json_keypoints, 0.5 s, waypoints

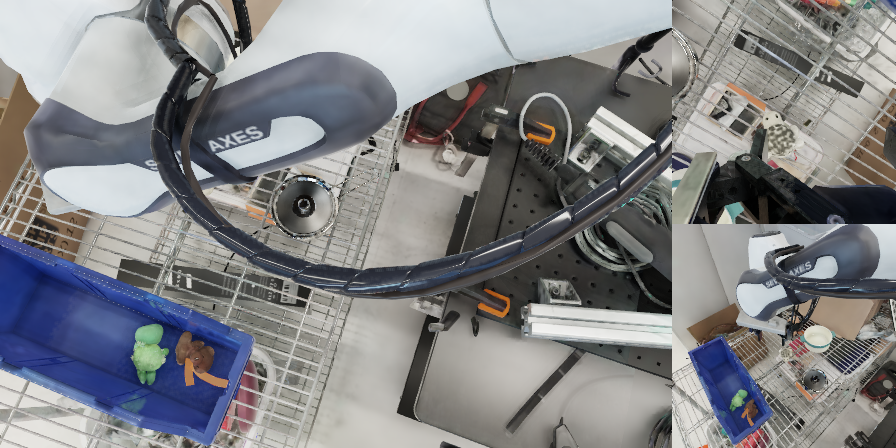R 735 182 154, 1 7 -100, 78 62 6, 86. Camera 433 325 758, 11 -27 -96, -93 -38 0
{"arm": {"points": [733.2, 173.4, 273.4, 693.4, 149.5, 150.8, 775.9, 215.3, 156.8]}}

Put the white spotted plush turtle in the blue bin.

{"arm": {"points": [748.1, 110.5, 217.7, 712.5, 71.4, 97.8, 782.2, 150.2, 97.6]}}
